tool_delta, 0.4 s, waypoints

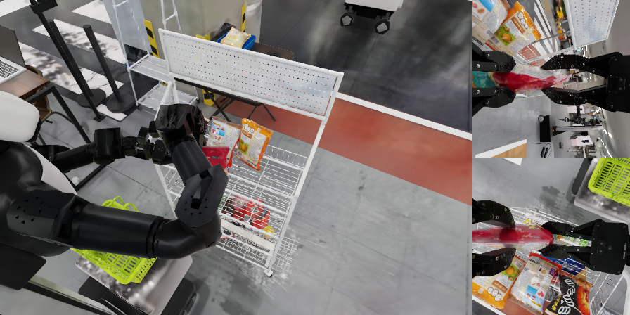R -121 751 600, 12 97 22, 3 -23 97, 35. L -156 800 613, 98 19 -10, -14 19 -97, 16. Camera 1043, 0 79 62, 100 0 0

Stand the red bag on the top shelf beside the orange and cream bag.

R499500499500500500465 L501502500499500500484
